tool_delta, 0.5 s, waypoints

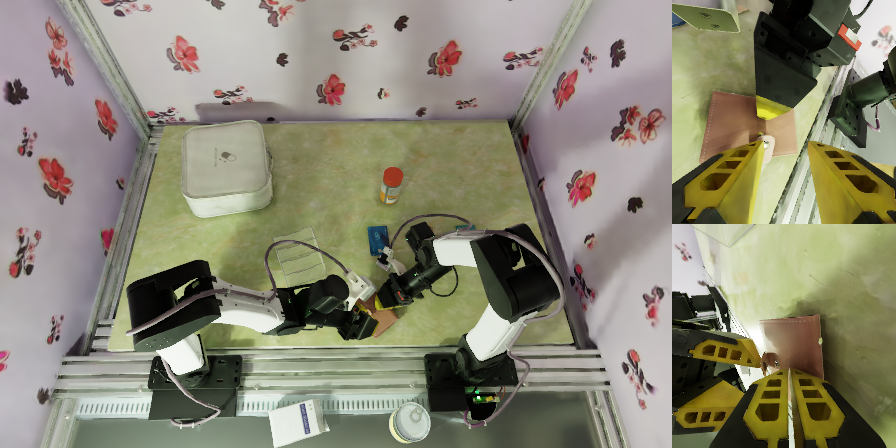R 110 943 319, -69 64 -33, 59 77 26, 0. L 77 919 280, 77 63 10, 49 -48 -73, 42. Camera 972, 0 87 50, 100 0 0

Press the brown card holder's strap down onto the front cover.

R499508500494499500500 L499494501503502499501
